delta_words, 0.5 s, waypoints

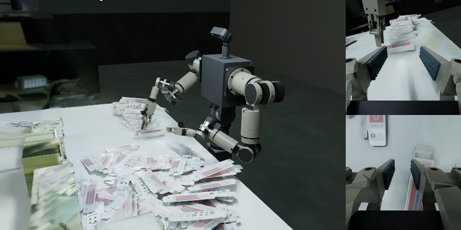R -188 777 1885, -30 93 -20, -44 5 90, 27. L -8 742 1779, -49 24 84, 87 25 43, 53. Camera 861, 0 34 94, 100 0 0

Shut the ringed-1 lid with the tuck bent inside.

R left 17 down 6 near 12 tipnear 2 ccw 2 tipleft 4 close 7 L right 0 tipaway 0 open 1
